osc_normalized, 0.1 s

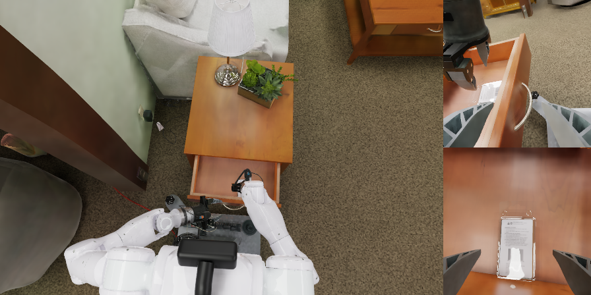R 364 -126 -10, 30 5 -95, 7 -100 -3, 80. L 240 -8 30, 29 -81 -51, -94 -12 -33, 56. Camera 78 -30 1341, 34 2 -94, 5 -100 0

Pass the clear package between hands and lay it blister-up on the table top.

[0.021, -0.002, -0.058, -0.018, 0.015, -0.010, -1.00, 0.046, 0.046, 0.068, -0.062, 0.103, 0.017, -1.00]
